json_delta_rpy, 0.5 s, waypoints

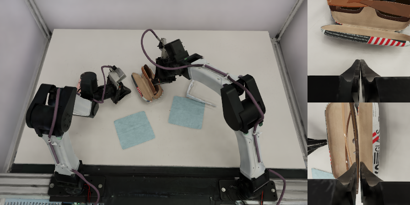R 418 33 70, 36 57 -74, 34 -82 -46, 4. L 391 145 39, 54 -78 -32, -82 -58 2, 0. Camera -176 17 938, 49 2 -87, 3 -100 -1

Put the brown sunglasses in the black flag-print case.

{"right": {"position": {"x": 1.1, "y": -0.1, "z": -9.5}, "rotation": {"roll": -0.2, "pitch": 0.9, "yaw": -0.5}, "grip": 0.00}, "left": {"position": {"x": 1.3, "y": -1.1, "z": -3.9}, "rotation": {"roll": 0.5, "pitch": -0.3, "yaw": -0.5}}}
